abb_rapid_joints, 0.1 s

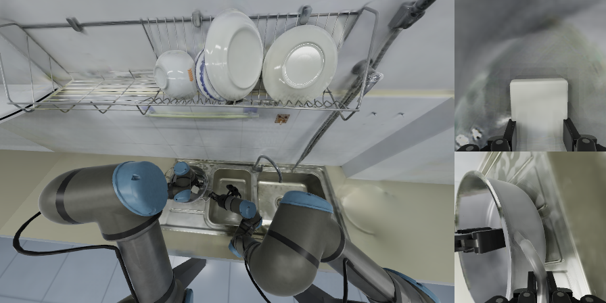R joints -29 -154 -104 39 96 86, 448 219 78, 30 72 -63, -24 -58 -78, 12. L joints -78 -135 -119 -15 88 -154, 525 345 19, 0 0 -100, 25 97 0, 47. Camera 260 62 941, 52 8 -85, 9 -100 -4
T_ROB_R: MoveAbsJ [-29.0,-154.0,-103.7,39.4,96.2,86.0], vmax, fine, tool0;
T_ROB_R: g_MoveTo 11.7;
T_ROB_L: MoveAbsJ [-78.2,-134.6,-119.4,-15.1,88.4,-153.5], vmax, fine, tool0;
T_ROB_L: g_MoveTo 47.3;

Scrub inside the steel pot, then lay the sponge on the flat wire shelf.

T_ROB_R: g_MoveTo 0.0;
T_ROB_L: MoveAbsJ [-76.5,-134.4,-119.9,-15.1,88.4,-151.9], vmax, fine, tool0;
T_ROB_L: g_MoveTo 26.5;
